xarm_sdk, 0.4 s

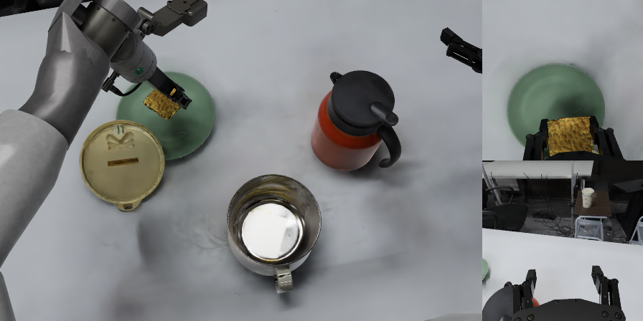R 468 -336 305, 93 25 -26, 26 -97 -3, 72. L 577 80 104, 14 -24 -96, -79 -62 4, 53. Camera 133 61 870, 36 -8 -93, -23 -97 0
right.set_servo_cartesian([468.1, -336.3, 304.8, -173.7, -75.1, 8.8])
right.set_gripper_position(850)
left.set_servo_cartesian([576.8, 79.9, 104.2, 177.9, -15.8, -51.3])
left.set_gripper_position(625)

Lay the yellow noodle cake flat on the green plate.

left.set_servo_cartesian([587.7, 87.2, 100.8, 177.6, -15.8, -45.3])
left.set_gripper_position(547)
